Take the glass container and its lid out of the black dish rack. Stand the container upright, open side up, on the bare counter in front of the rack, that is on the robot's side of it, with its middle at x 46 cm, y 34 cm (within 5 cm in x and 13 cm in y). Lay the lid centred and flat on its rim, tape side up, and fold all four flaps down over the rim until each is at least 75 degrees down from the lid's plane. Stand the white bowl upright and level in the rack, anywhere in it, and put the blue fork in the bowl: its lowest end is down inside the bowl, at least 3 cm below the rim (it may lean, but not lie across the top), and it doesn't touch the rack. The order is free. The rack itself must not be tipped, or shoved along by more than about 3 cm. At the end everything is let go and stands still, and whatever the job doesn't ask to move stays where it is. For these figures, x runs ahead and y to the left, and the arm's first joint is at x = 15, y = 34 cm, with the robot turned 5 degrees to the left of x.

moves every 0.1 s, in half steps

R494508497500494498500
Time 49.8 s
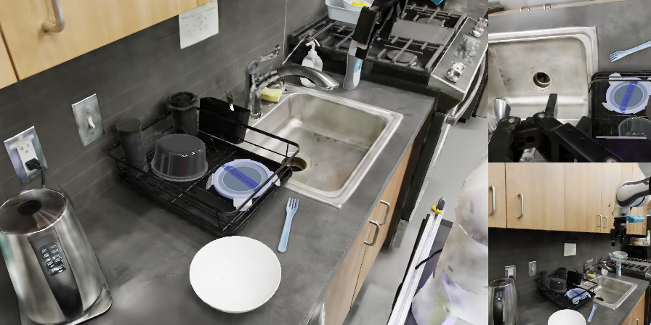C537 R558579443497598519437512424089e635531337

R491518492501486496500
R481540484501472494494
R472556476504460491494
R459580468505442487489
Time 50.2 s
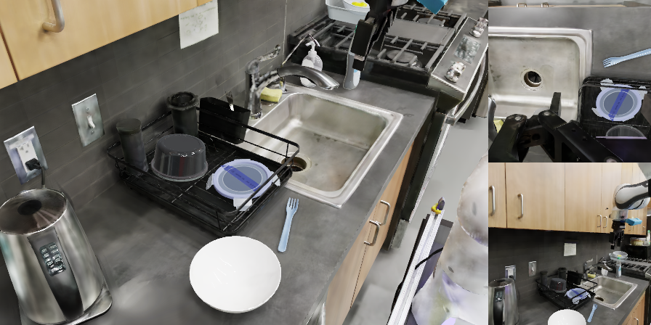C537 R555585440498599517448513416082e636531339

R452596463507428485494
R445612455509416483488
R442620453509410483493
R440626450509406483487
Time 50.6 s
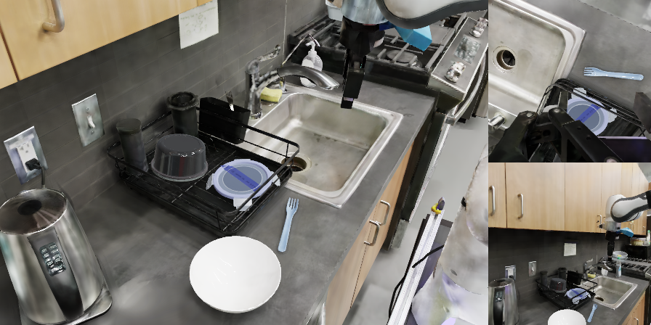C537 R546601433500598518486518403069e639531344

R440626450509404483493
R438626450508404481487
R438628452508404481493
R436628451506404481487
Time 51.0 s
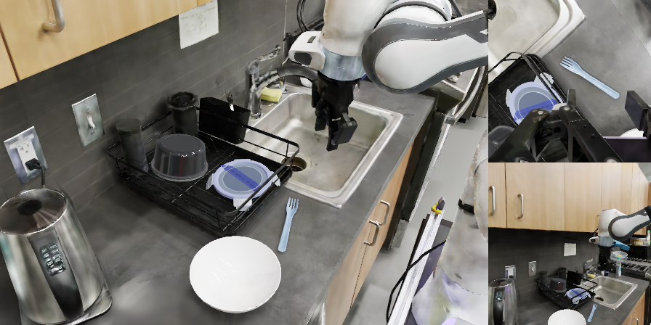C537 R538617425500598521529520406055e640529352

R435628453506404481493
R433628453504404478487
R433630455504404478493
R444634471504410478489
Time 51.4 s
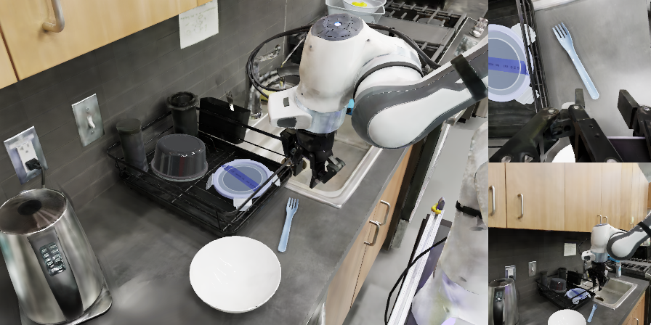C537 R528638416499597524575517436040e628521364

R455638490504418480495
R472630511503432482494
R483622523503444486500
R489594526502460488500
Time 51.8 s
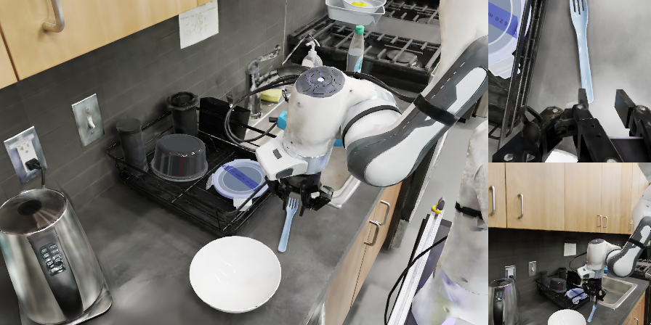C537 R524657415498597525593511465035e607515371

R491570529501470492500
R489538526501482496500
R489518524500488500500
R490504521502494502500
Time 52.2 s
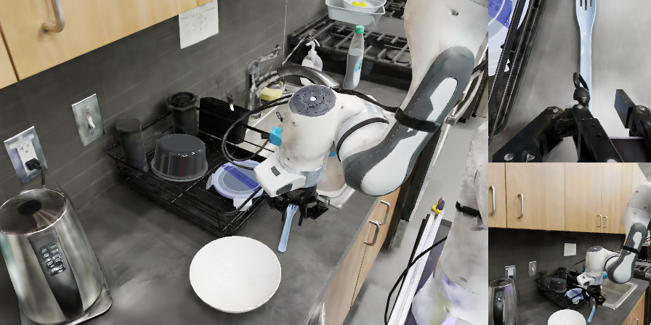C537 R524664416500597525596507473034e594514375

R493496517
R493494515
R494494513
R496496511
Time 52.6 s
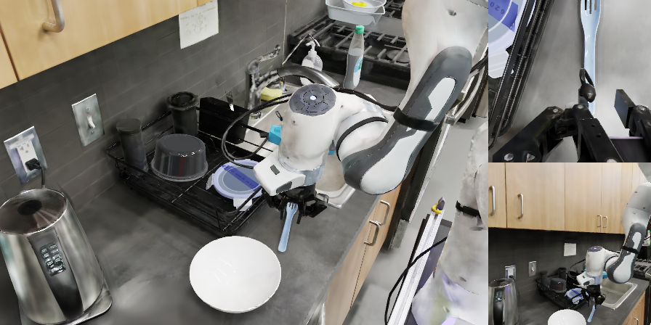C537 R523664418499597525596508474034e594515375

R499496506
R500498502
hold
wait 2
R499514504
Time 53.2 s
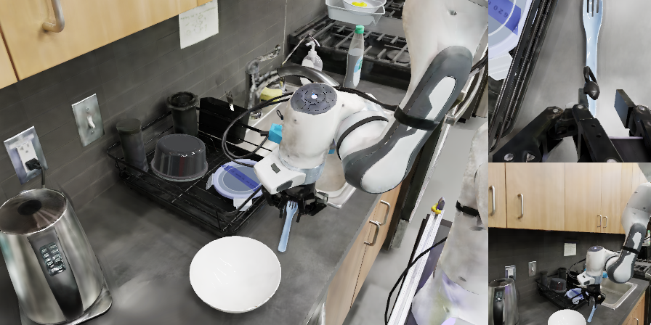C537 R523664418498597526596509475034e594515375

R499530508
R498554512
R497574516
R495576515498506498500
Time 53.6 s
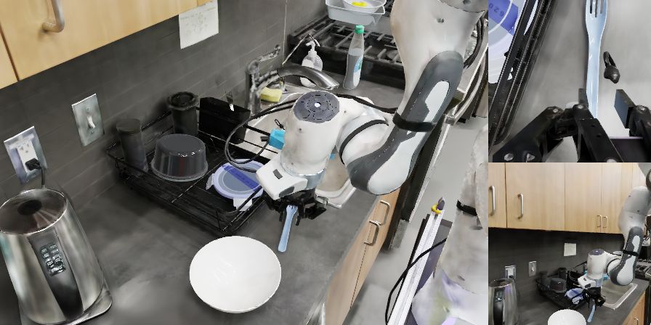C537 R523669420496596526597510477034e587515378

R493570515499506496500
R492560513498506498500
R490550512
R492544511
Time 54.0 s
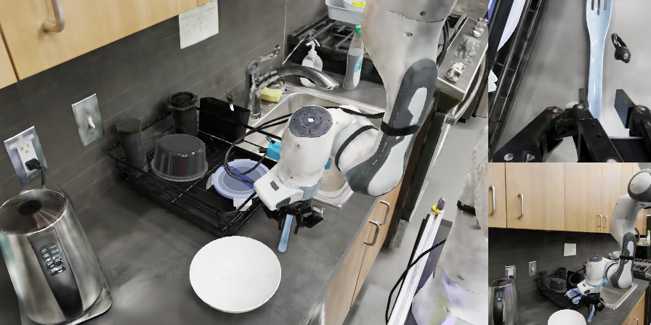C537 R523677422498597526597509477034e575518383

R494540511
R493528507
R493518505
R494510501
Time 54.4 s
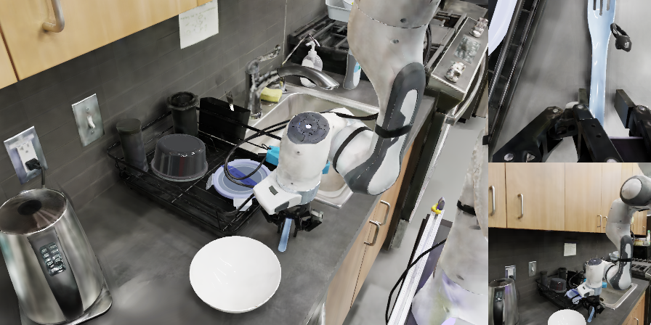C537 R523680423498597525597508476034e570521386

R494506499
R494504499
R494504499
R496504499
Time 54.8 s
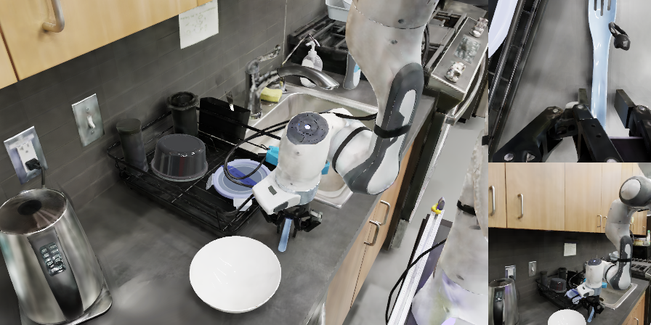C537 R522681423498597526596509475034e569521386

R496504497
R496502497
R498502498
R498502498
R498502498
R498502498
R498502498
R498502498
R498502498
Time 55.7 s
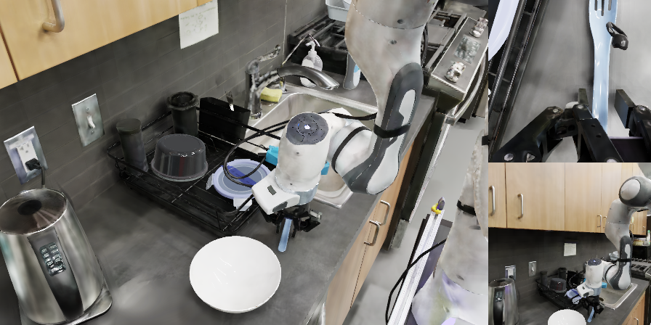C537 R522681423498597526596509474034e569521386

R498502498500500498466
R500502498500500498466
R500504498500500498468
R502504498500500498478
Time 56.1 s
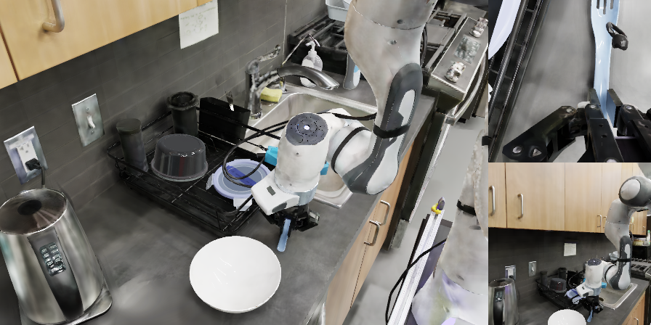C537 R522681423498597526596509475015e569521386

R500500500500500500485
R500500500500500500485
R500500500500500500485
hold
R501486496
R501472492
R503436482
R509402475
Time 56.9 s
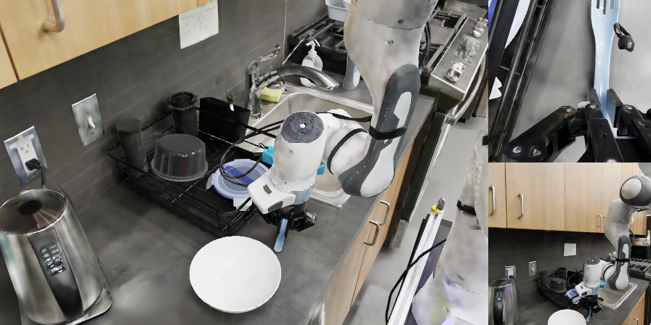C537 R519679422498597525596509474015e571520384

R505366452498504502490
R501340429495508503490
R481344397488516508490
R466360376482522511490
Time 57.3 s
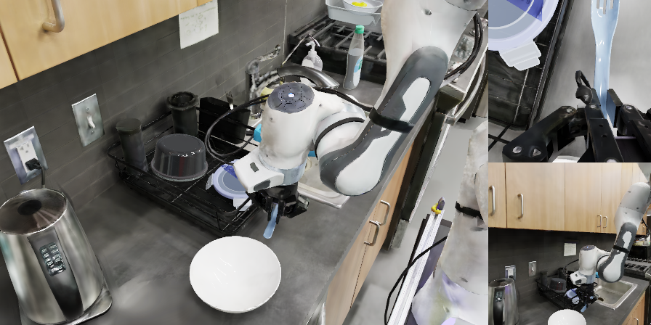C537 R514663416498597524594510468015e588515375

R450398363475528514490
R439430360471532513490
R425454366469538513490
R412468372468542510490
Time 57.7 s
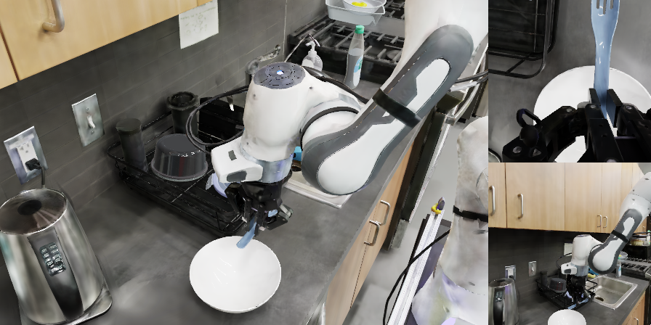C537 R500650392491599510585513450015e598514372

R408486383468544510490
R408506391468544510490
R423538421472540509490
R439566444474538509490
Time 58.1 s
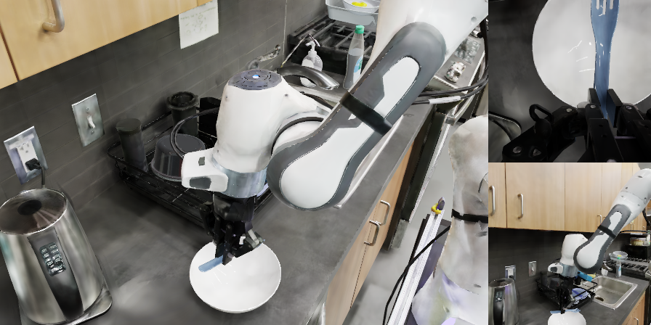C537 R487650375485599496572508431015e589515371

R461568470480530507490
R474560489487522506490
R485534503493510503490
R490510508495504503490
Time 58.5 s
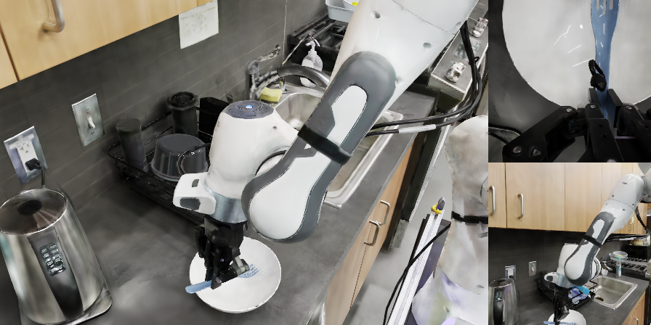C537 R483660371483598492563504422015e576516369

R494496509
R498488510
R501488508
R503488507
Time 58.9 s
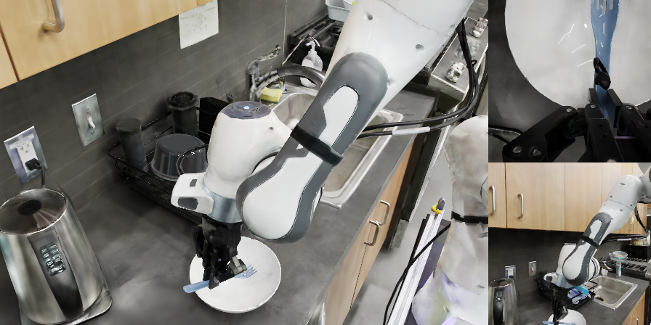C537 R482661372482598491562504422015e575517368

R503490505
R504490501
R504490499
R505492497
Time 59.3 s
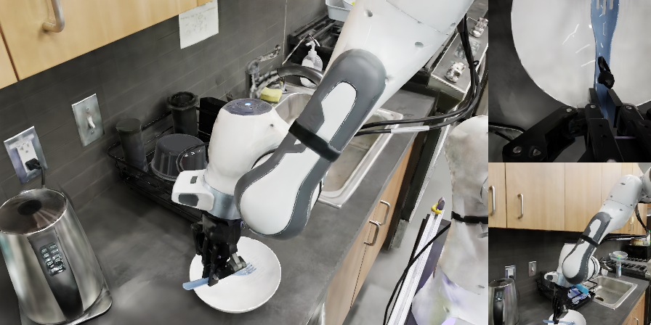C537 R482660372481598491563505422015e576517369

R507494497
R509498498
R511502498
R508502499
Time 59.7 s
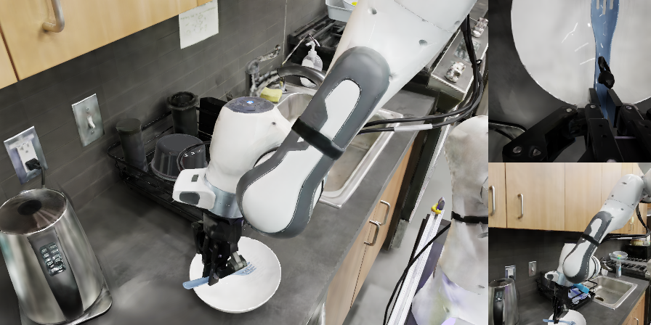C537 R482659372481598490563505422015e577516369

R506502499
hold
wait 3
R498508500
R496514499
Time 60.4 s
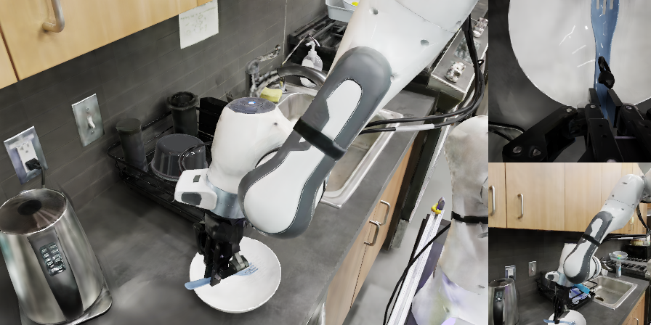C537 R483659372481598490563504422015e577516369

R496524497
R494532499
R492536499
R487538502
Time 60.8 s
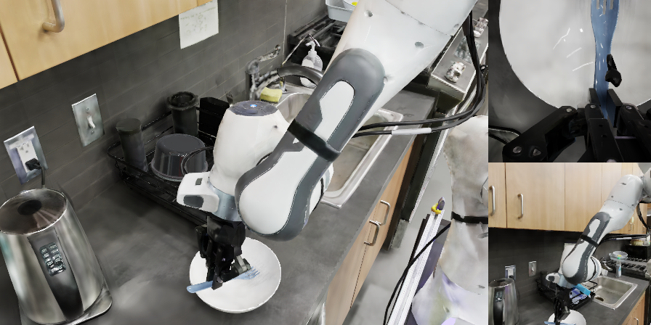C537 R484661371481598488563503422015e575517368

R486532501
R483526503
R481518503
R481514503
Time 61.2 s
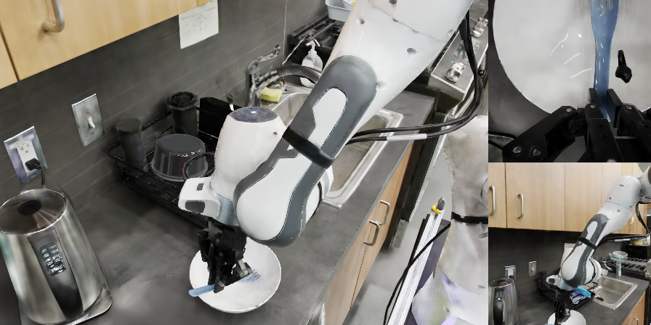C537 R484663371482598489563503422015e573517368

R479512502
R479512502
R484512501
R487512502
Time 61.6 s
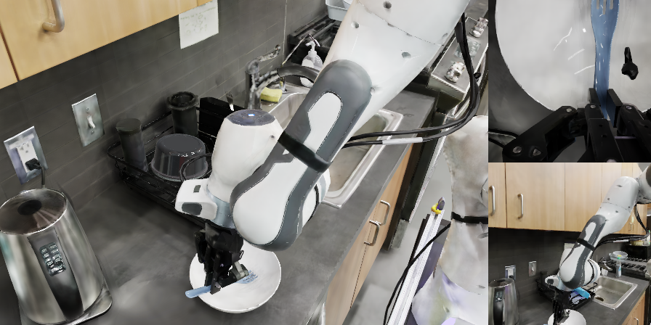C537 R483664371481598490563504422015e572518367

R493508503
R497502504
hold
R502496502
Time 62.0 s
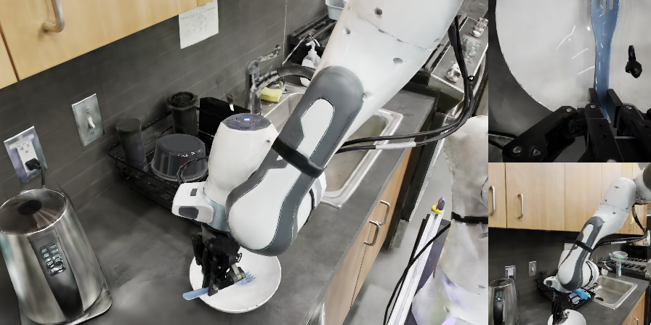C537 R482665371481598491563504422015e569518367

R504496503
R504496503
R504496501
R502496498
R502496498
R503496496
R502496498
R502496498500500500515
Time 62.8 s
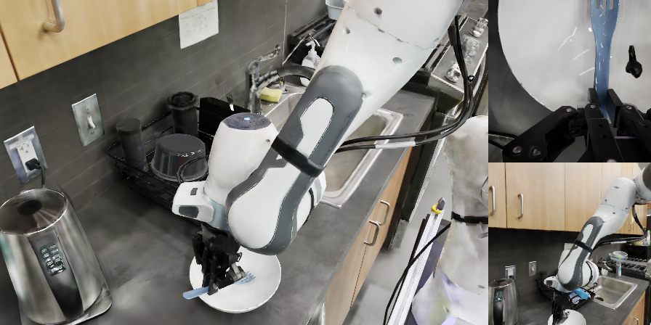C537 R482665372481598491563504422015e570518367

R502496498500500500515
R504496499500500500515
R504498499500500500508
R506500499
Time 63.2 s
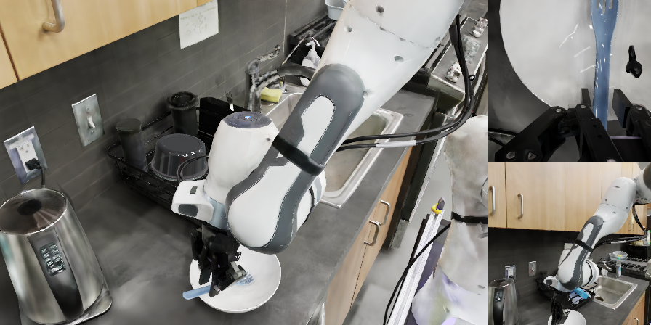C537 R481665372481598490563505422030e570518367

R506500499
R506502499
R504500499
hold
hold
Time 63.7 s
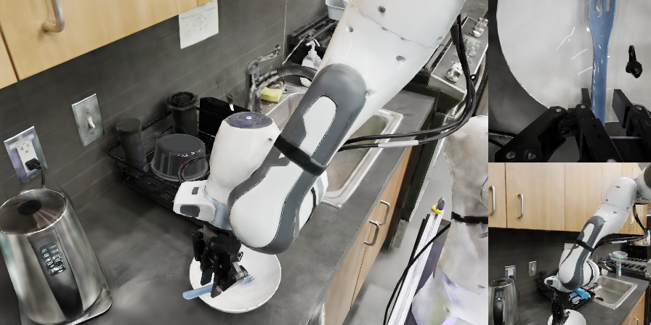C537 R482665371481598490563504422030e571518367

hold
R504480503
R507462505
R512434512502502500500
R518414522504504501500
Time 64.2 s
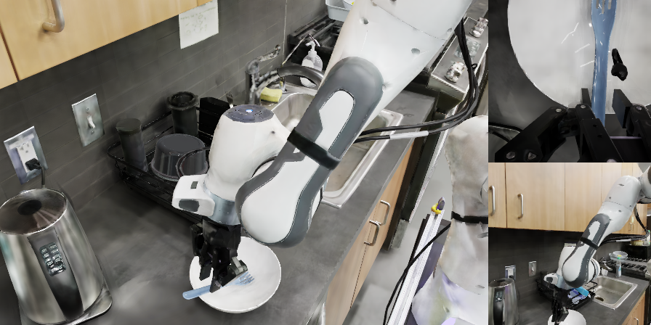C537 R482661372481598492563506423030e574517368

R519400552516512503513
R518392579528520505513
R517384605539528509526
R514380621547534511517
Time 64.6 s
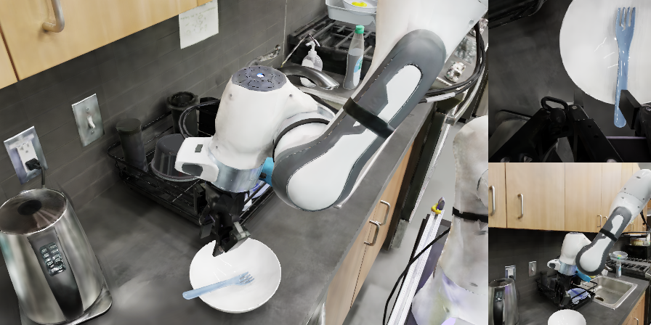C537 R482644384477597509556521420047e591514370

R507390638551536511526
R500400651553536512518
R484428664549534511518
R470450673545532510509
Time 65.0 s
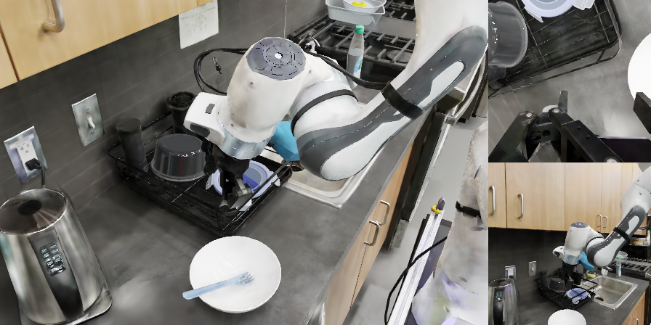C537 R484630407473588539540547421074e599514366

R457476677541530508514
R444498679537528507506
R430526670533518508510
R417546664533508510500
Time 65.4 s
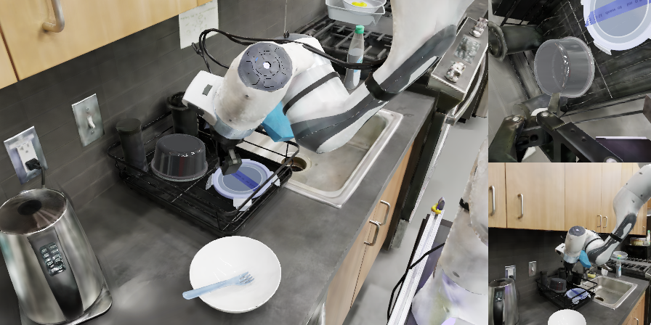C537 R481626433474575561528566430087e591514368

R410570634526494513500
R407588605522482514500
R416584568512478512500
R428576546506480511500
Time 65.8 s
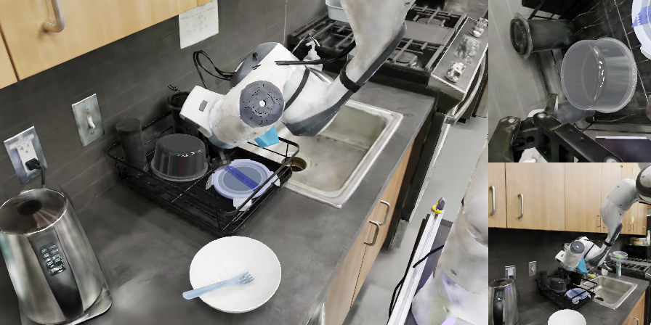C537 R473634448465564569529577443089e576517378

R446552527501488508500
R459532515497494506500
R468520506496496501500
R475514505
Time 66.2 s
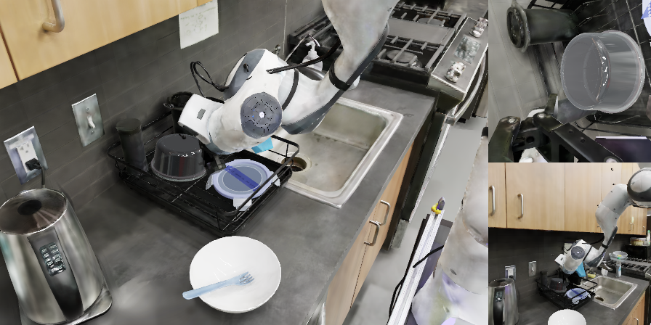C537 R469637451461562568528579445089e572519382

R479514504
R481516503
R483518503
R487516504
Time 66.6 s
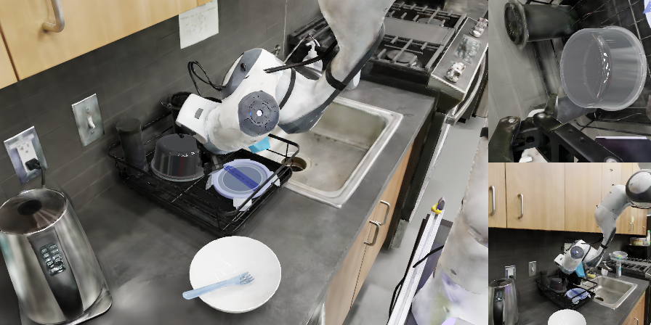C537 R468638451460563567529578444089e570520383

R491510502
R494504499
hold
R501496496
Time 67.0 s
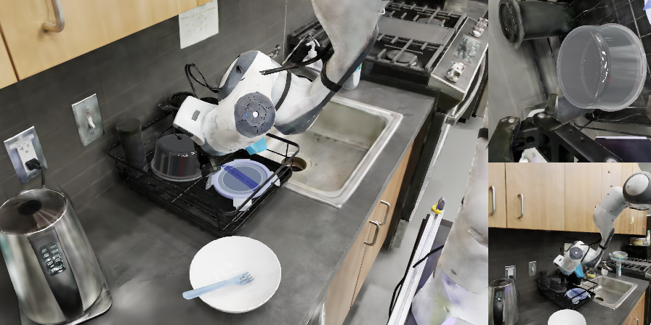C537 R466640451460564566529577444089e569521384

R502494498
R504496501
R504496501
R504496501
R504496499
R504496499
R504496499
R499510508501500504500
R493526515504500509500
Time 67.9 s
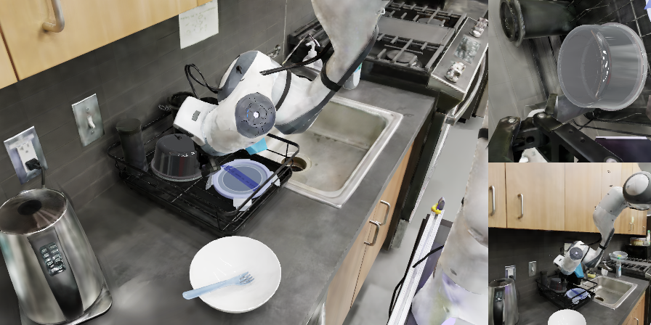C537 R466640451459563566529578445089e568521384

R485552528505500515500
R479572537507502518500
R475572536505502515500
R474574532503504519500
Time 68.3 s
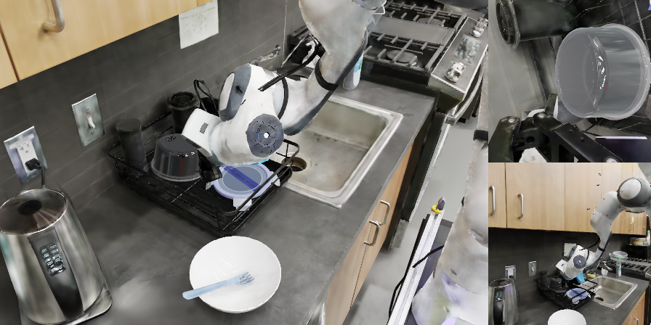C537 R465647455454557568524582448089e564523387

R474566528504506521500
R476552520502506521500
R481546513503508519500
R484540507503508519500
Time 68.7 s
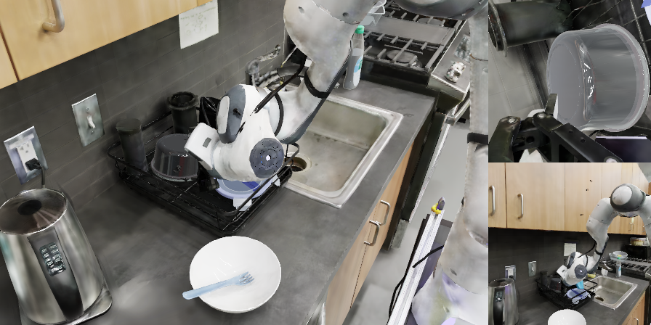C537 R464653457451551570516585449089e558527391

R489528506501506514500
R491528502502506513500
R493526503502506513500
R496520501501504508500
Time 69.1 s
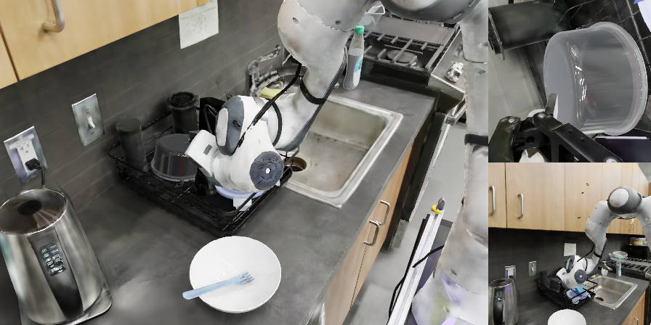C537 R463656458450548572511586450089e556529392

R496518499499502506500
R498514500
R498510502
R497510506
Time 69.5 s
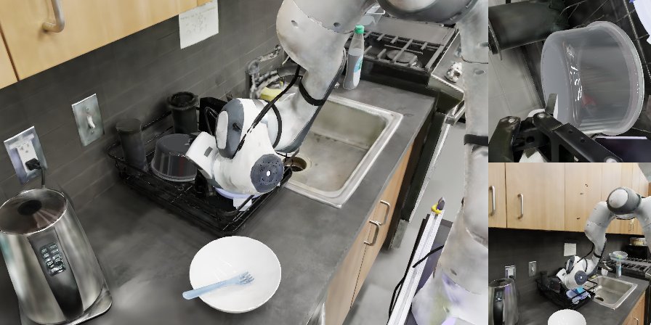C537 R463657458449548572510586450089e555529392

R494512509
R494512511
R492512513
R487512514
